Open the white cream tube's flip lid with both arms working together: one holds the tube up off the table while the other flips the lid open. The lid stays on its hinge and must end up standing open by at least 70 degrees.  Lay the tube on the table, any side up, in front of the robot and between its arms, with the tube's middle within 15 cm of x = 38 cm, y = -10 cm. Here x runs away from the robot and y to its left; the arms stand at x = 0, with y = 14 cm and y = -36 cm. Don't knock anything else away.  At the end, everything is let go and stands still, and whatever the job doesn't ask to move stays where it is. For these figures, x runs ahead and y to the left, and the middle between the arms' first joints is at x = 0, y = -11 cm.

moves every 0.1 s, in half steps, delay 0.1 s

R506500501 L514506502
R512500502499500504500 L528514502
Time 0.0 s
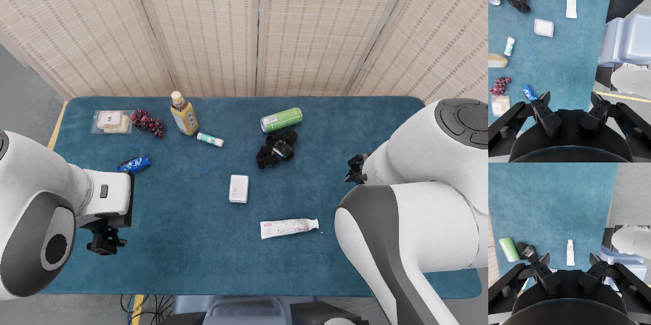C567 R557643289502600502508502400085e563560170 L432645281503600499508498400085e438559165

R528502504499500508500 L566532505
R542504505498500512500 L602550505
R556504505498500514500 L634570506
R561506508498500516500 L647582505
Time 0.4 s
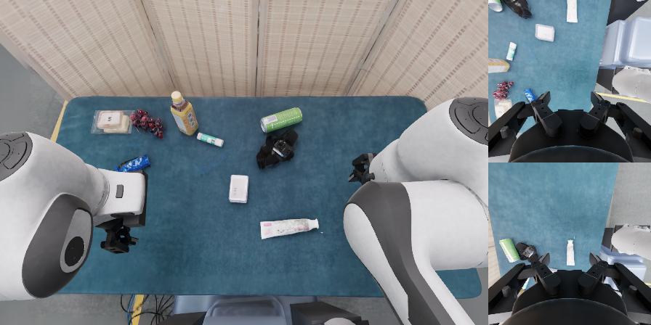C567 R561643289499600502507502400085e563560170 L443648283503600500507500400085e437558166

R563506508498500516494 L649588505496496501500
R563508510498500518494 L646588507
R561510512496498518493 L646588509
R561512514496498518500 L646586509
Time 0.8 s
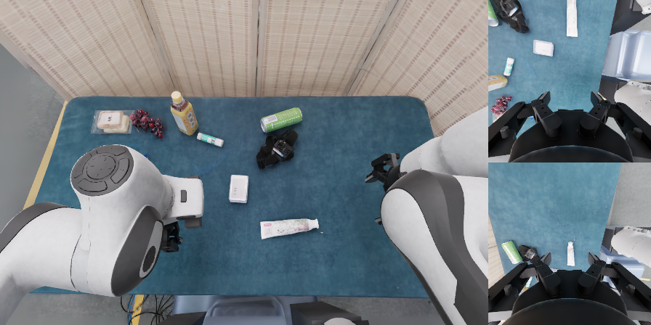C567 R570643289491600502506503400079e565560170 L464658284501600501507501400085e438556173

R558512516494498517500 L646586509494496499500
R558512516494500517500 L648582511494496499500
R558512516493500519500 L651580514494496497500
R556512516493500521500 L655580514494496497500
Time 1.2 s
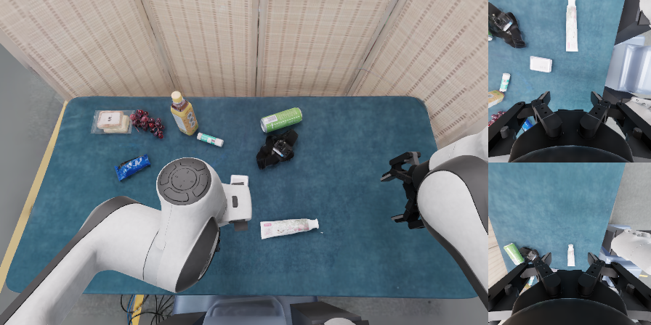C567 R579644291485599502506503400077e567558173 L484669284500600503507503400085e442553186

R557510514493500521494 L657580515492496497500
R557510514493498521494 L655582516492496499500
R555508511491498521492 L653582518494498501500
R555508511491498521500 L653584520494498501500
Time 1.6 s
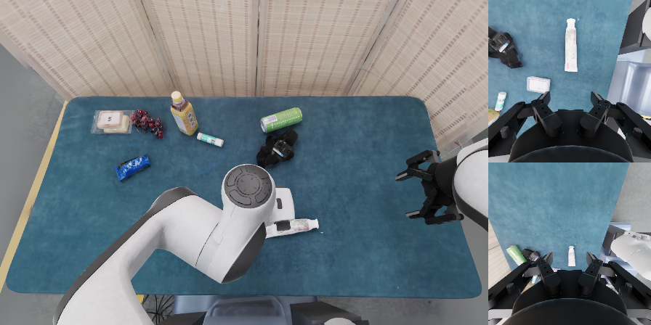C567 R587645292477597501506503400071e568556178 L505678285500600502508502400085e447552203

R551508511493500521500 L645582517494498499500
R549508512493500519500 L635578516494498499500
R537508511494500515500 L605564514494498499500
R527508510494498513500 L579550512
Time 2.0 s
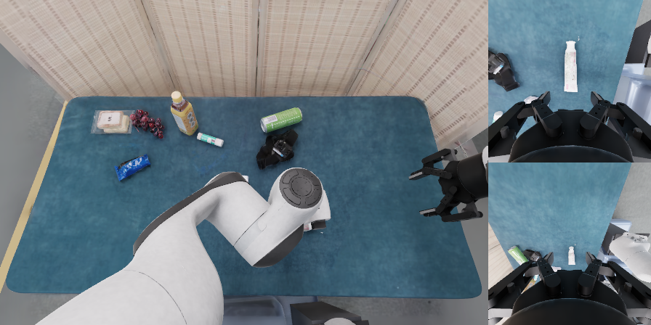C567 R595645292470595500505502400069e570555184 L524687287500600501508501400085e452556220

R513506508495498509500 L547534510
R503504504495498509500 L523520509
R499504504497498508500 L509514507
R498504502497498508500 L503510506
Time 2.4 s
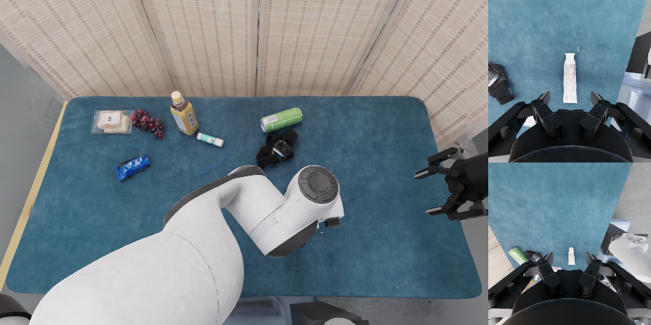C567 R597646293469595499505501400069e571554187 L530690288501600500508500400085e455558227

R500504502497498508500 L503510504
R500504502497498508500 L503512504
R502504502497498506500 L504512503
R504504503 L504510503
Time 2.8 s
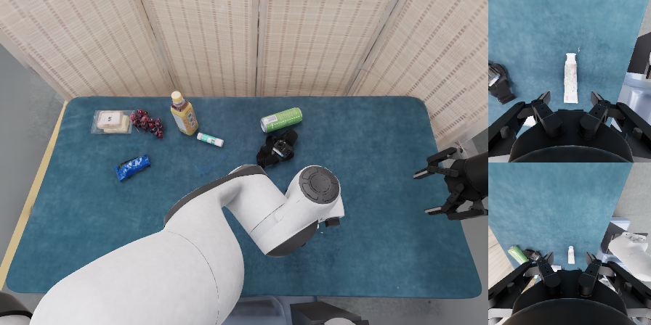C567 R596646293467594499506501400069e571554188 L530690288501600500509500400085e455559228

R502502502 L504508501
L502504500
hold
hold
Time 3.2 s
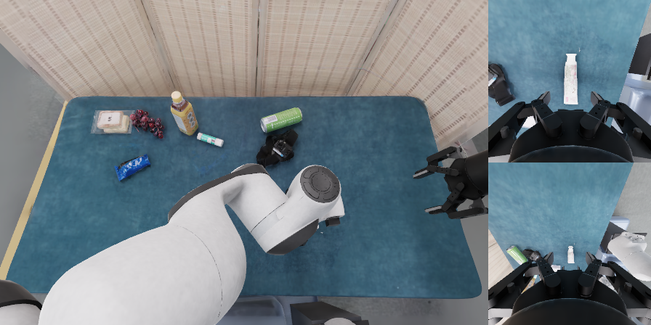C567 R597646294466594497506499400069e571553190 L530692288500600500509499400085e455559229

L498496500
L498496500
L496496499
L496498499
L496498497
L496498497
L496498497
L508514499500500500494
L520532501500500500494
L536558503500500500484
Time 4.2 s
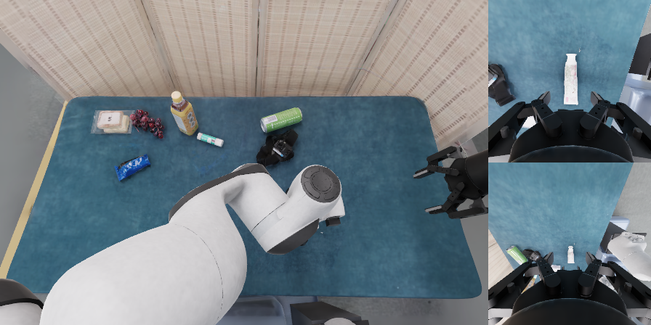C567 R597646294466594497506499400069e571553190 L530692288500600500509500400080e456560231

L548576504498500498489
L556586505499500496490
L546570506
L535562509497500496495
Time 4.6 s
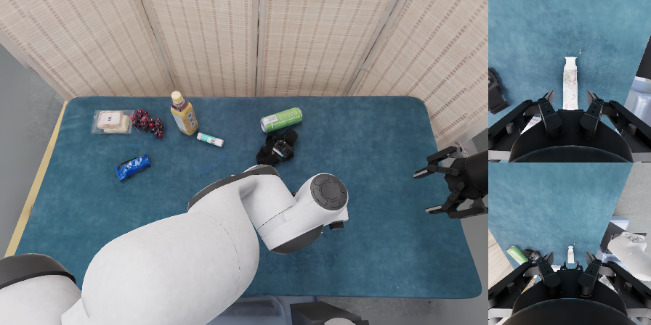C567 R597646294466594498506500400069e571553190 L535701288498600501508501400069e460564236

L525552509499500496495
L519544511499500496495
R498504498 L517540508
R500504498 L517536506
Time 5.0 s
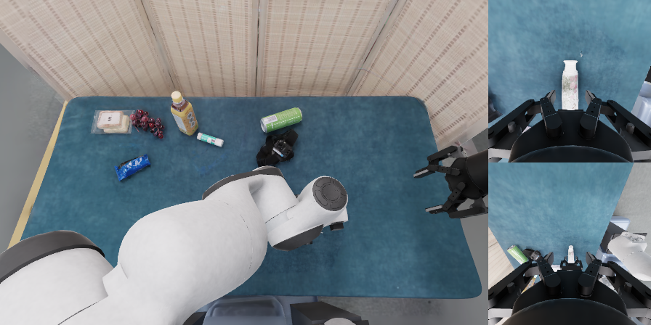C567 R597646294466594498506500400069e571553189 L536707288498600499508500400064e463568241

R500504498 L518528504
R500504498 L518526504
L516524504
L516526504
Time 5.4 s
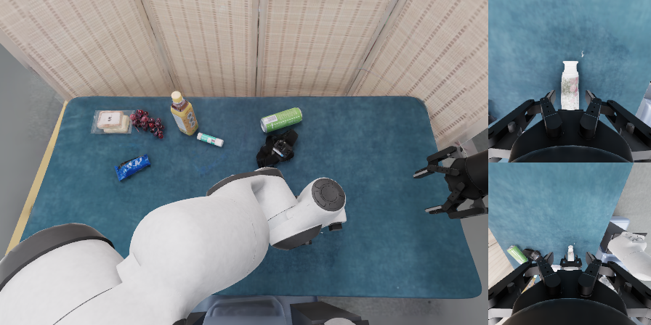C567 R596646293466594498506500400069e571553189 L536710288498600499508499400064e464570243

L515528506
L516524504
L516518504
L516514504501498494500
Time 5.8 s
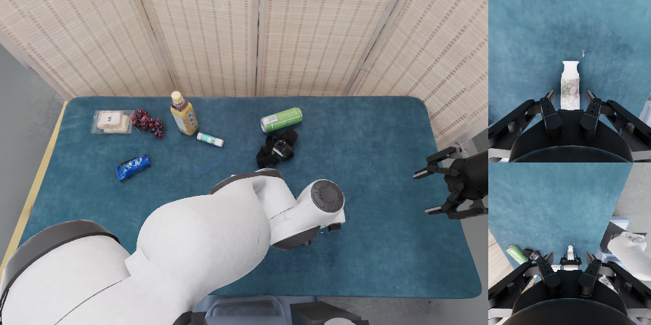C567 R596646293466594498506500400069e571553189 L536713288498600499508499400064e465571244

L513510506501498494500
L513508506
L510508503
L508506503
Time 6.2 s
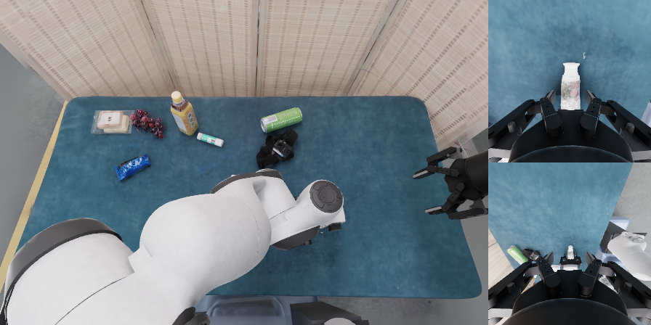C567 R596646293466594498506500400069e571553189 L538714289499600500509500400064e465572245

L504504501
hold
hold
hold
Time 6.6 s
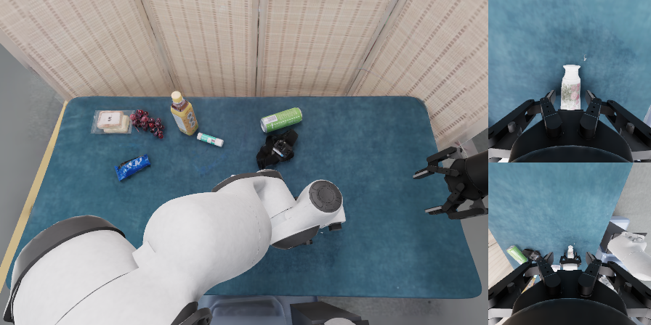C567 R597646293466594498506500400069e571553189 L538714289500600499509499400064e466572245

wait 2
L498498500502500500460
L498498500502500500460
L498498500500500500460
L498498498500500500460
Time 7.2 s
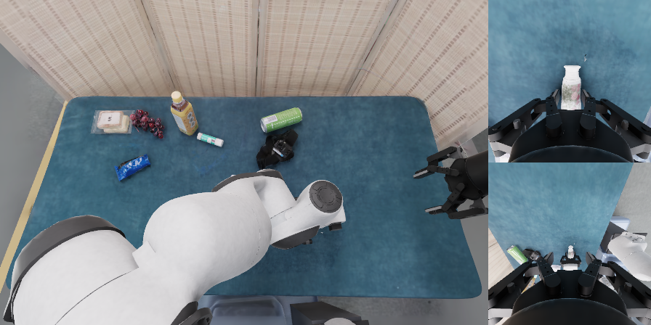C567 R597646293466594498506500400069e571553189 L539714289500600500509500400039e466573245

L498498498500500500462
L498498498500500500462
L498498498500500500462
hold
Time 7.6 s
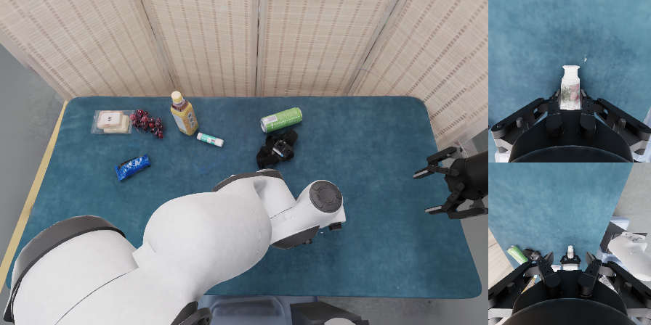C567 R597646293466594498506500400069e571553189 L539714289500600500509500400038e465571244

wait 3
L498482498
L498466498
L498422498496502497490
L497382496494502497490
R486502500 L481348493490504497490
R472506498500500502500 L460328495490506497490
R434512497499500506500 L420342496489508494490
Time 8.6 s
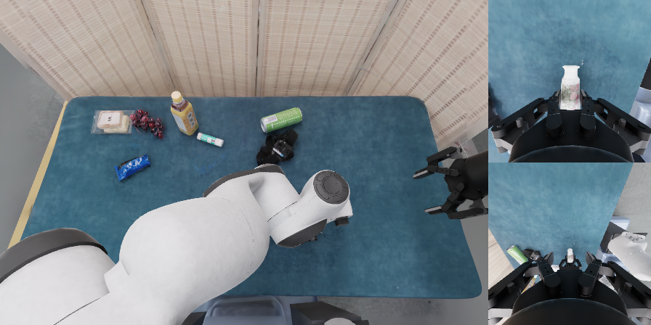C567 R596646293466594498506500400069e571554189 L540698290503600497510497401038e460566238

R399516499501500510500 L386364493487508494490
R367520501500500514500 L358388487485508494490
R349522500502500516500 L347404484485508494490
R345522498502500518500 L357416481487506492490
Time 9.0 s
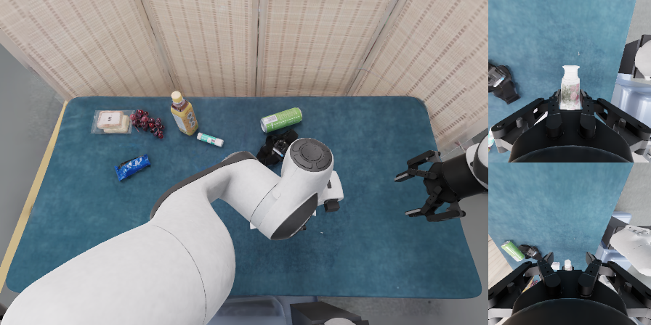C567 R581650293462592497506499400069e570554186 L524679292506599490508490401038e452557223

R345522496502502518500 L371422481489506492490
R349520496502502518495 L404440481491506493490
R349520496502502518495 L432454481493506493490
R349520496502500518495 L464472481495506495490
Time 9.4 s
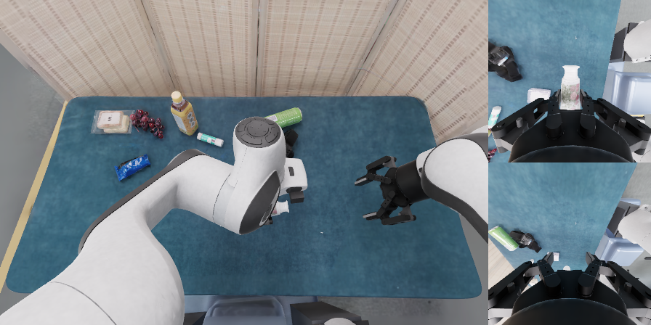C567 R560654292455589497506499400065e571555183 L508670292508599486507486401038e448553211

R349520496500500518500 L485486480497506496490
R355522495500500516500 L494492481497506496490
R359524496500500516500 L496494481495506495490
R377530498500500512493 L498494484497504496490
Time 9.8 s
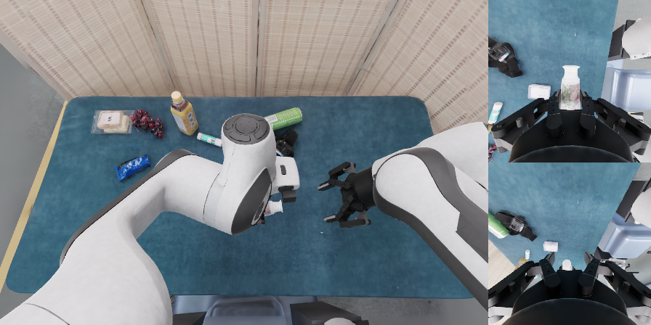C567 R539658291449586497506500400064e572555183 L506669292508599486506486401038e447552208

R391536498499500508493 L498492484497504496490
R413538501497500506490 L496492487497504496490
R425540502 L495494489
R445536507496500503495 L495496495
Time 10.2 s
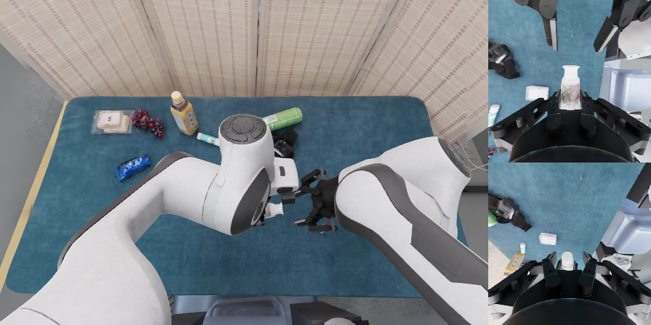C567 R526662289446584498506501400054e573555185 L506668290510598484504484401038e447552207

R456530510 L498498498
R470522512
R476516513
R480512512
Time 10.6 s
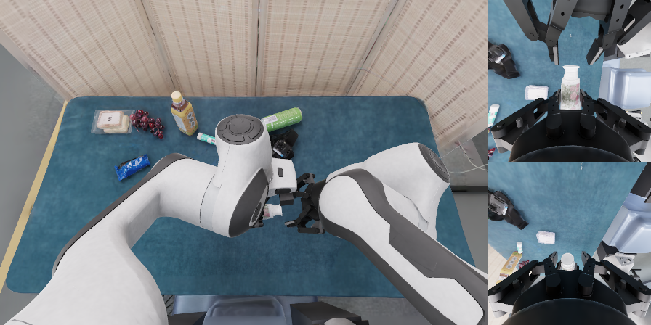C567 R523664289446584498506501400052e573554187 L505668289510598484504484401038e447552206

R482510512
R482508512
R482508512
R484508512
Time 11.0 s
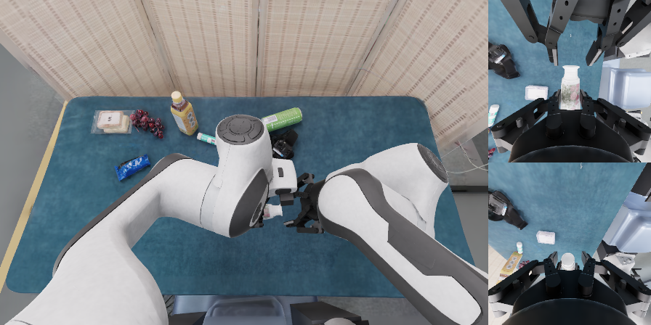C567 R522665289446584498505500400052e572554188 L505668289510598484504484401038e447552206

R488506513
R494502511
R499500510
R501498506
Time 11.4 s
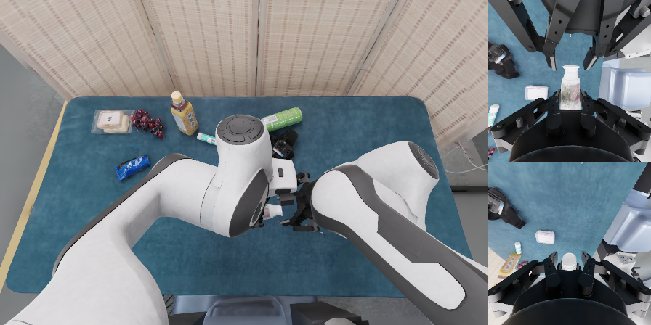C567 R520666290446584496506499400052e571553191 L505668289510598484504484401038e447552206

R502496500
R503496496
R503496494
R503496494
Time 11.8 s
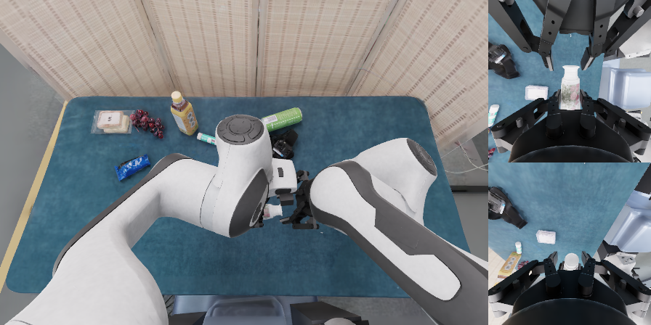C567 R520666291446584496506499400052e571553192 L505668289510598484504484401038e447552206

R503496494
R501496494
R501496494
R503496494
R501496494
R501494492
R499492490
R498490488
R498490486
R500492488
R500494488
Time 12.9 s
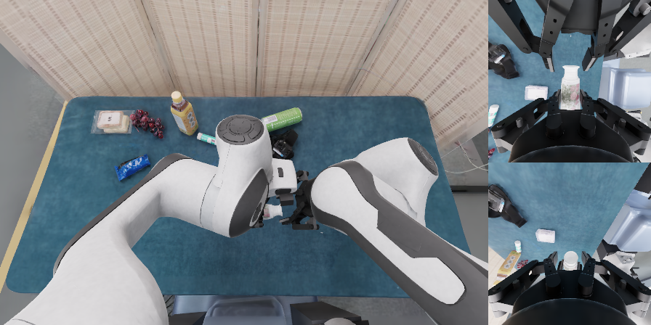C567 R520665290445584496507500400052e571553192 L505668289510598484504484401038e447552206

R501498490
R501500490
R501500490
R501500490
R501500492
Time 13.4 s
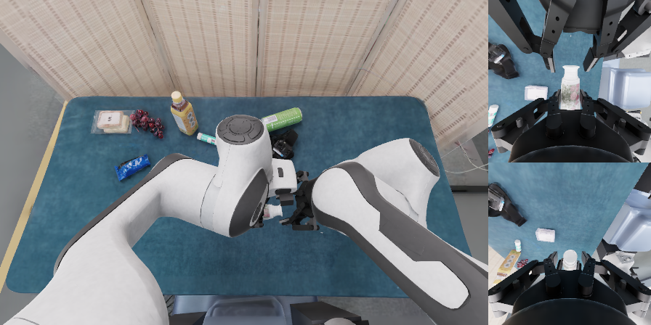C567 R520665290445583496507500400052e572553191 L506668289510598484504483401038e447552206

R503500494
hold
hold
hold
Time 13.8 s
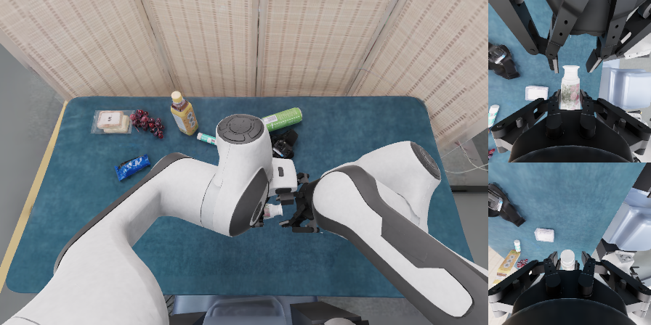C567 R519664289445583496506499400052e572554189 L506668290510598484504484401038e447552206

R504502503
R504502503
R504502503
hold
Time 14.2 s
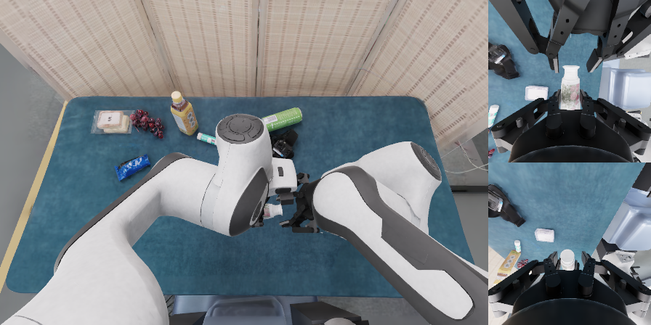C567 R520664289445583496506499400052e572554189 L506668290510598484504483401038e447552207

R502502502500500498460
R502502502500500498460
R502502502500500498460
R502502500500500498463
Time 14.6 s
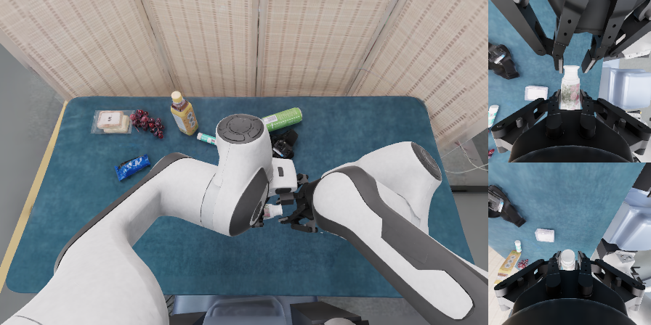C567 R520664290445584497505500400028e572554189 L506668289510598483504483402038e447552207

R501502496498498498472 L499500504
R501502496498498498472 L499500504
R501502496500498500472 L499500504
L499498504
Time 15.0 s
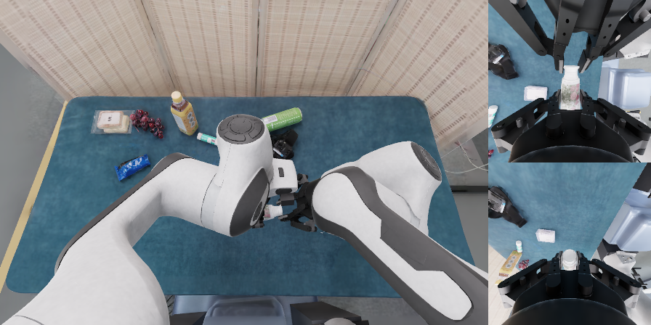C567 R520664290446584497505500400028e572554189 L506668289510598483504483402038e447552207

L499498504
L499498504
L499498504
R499502496499498506490 L499502504503500494490
R499502496498498512490 L499504504503500490490
R501502494498498528490 L499510504503500476490
R501504494496500542490 L496516503505500464490
R495504493495500554490 L492522503506500456490
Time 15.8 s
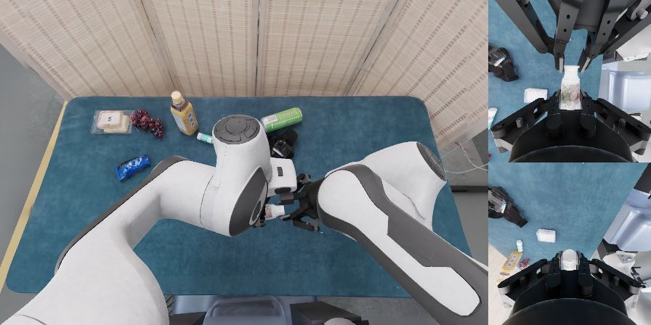C567 R522664290440580498505501400028e573554190 L508669289518597483503482402038e447552207

R491508493494498560490 L486524502508500457490
R487512494494496560490 L484522502510500457490
R486516496494496560490 L481520504510498457490
R486514500494496558490 L483518508512496457490
